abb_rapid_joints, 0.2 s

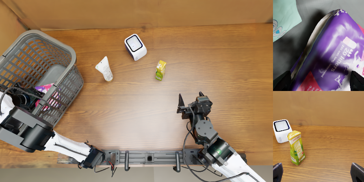R joints 40 25 11 -2 35 10, 247 -169 198, 98 9 -17, 9 -100 0, 84. L joints 57 118 93 -58 18 10, 280 564 81, 33 -9 -94, 65 -70 29, 68. Camera 28 35 899, 33 3 -94, -1 -100 -4
T_ROB_R: MoveAbsJ [40.5,24.5,11.2,-2.2,34.5,10.0], vmax, fine, tool0;
T_ROB_R: g_MoveTo 84.1;
T_ROB_L: MoveAbsJ [56.7,117.8,92.5,-58.0,18.2,9.5], vmax, fine, tool0;
T_ROB_L: g_MoveTo 68.3;

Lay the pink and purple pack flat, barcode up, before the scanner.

T_ROB_R: g_MoveTo 85.5;
T_ROB_L: MoveAbsJ [54.0,117.3,90.5,-56.4,15.0,-2.4], vmax, fine, tool0;
T_ROB_L: g_MoveTo 67.8;
